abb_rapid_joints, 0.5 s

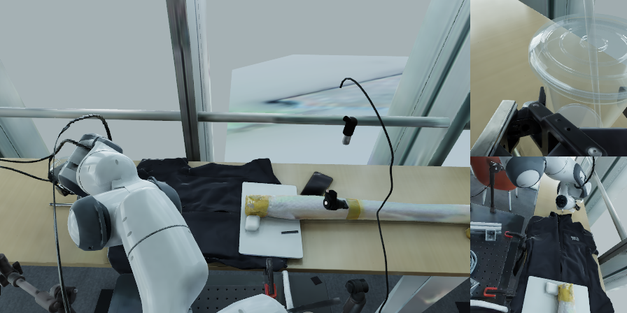R joints 33 79 17 -49 129 168 26, 659 601 63, 51 75 -42, 82 -57 -1, 75. Camera -135 -38 978, 71 4 -70, 5 -100 0
MoveAbsJ [32.9,79.0,17.5,-48.6,128.6,168.2,25.6], vmax, fine, tool0;
g_MoveTo 74.7;

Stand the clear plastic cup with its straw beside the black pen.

MoveAbsJ [32.9,79.0,17.5,-48.5,129.2,168.2,25.6], vmax, fine, tool0;
g_MoveTo 89.0;
